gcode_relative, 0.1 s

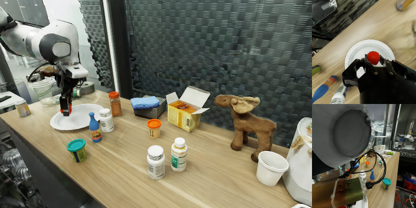R 500 361 44, -19 12 -98, 52 85 1, 44. Camera 317 -328 373, 65 62 -45, 68 -73 -2

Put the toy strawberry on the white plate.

G91 G1 X-0.2 Y0.2 Z-2.4 A0.0 B0.0 C0.0 S3.5
